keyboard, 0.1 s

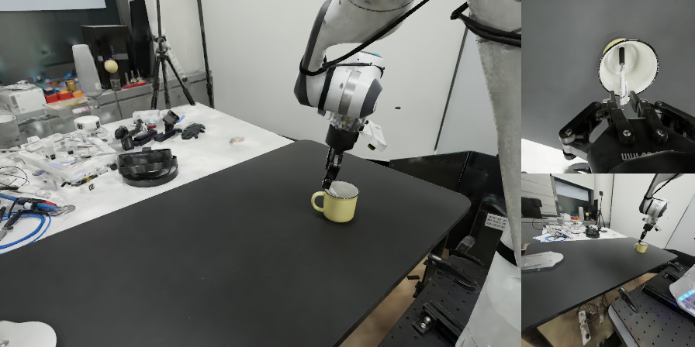R 183 458 820, -17 99 4, -20 0 -98, 31. Camera 559, 0 47 88, 100 0 0

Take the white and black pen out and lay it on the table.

> x31
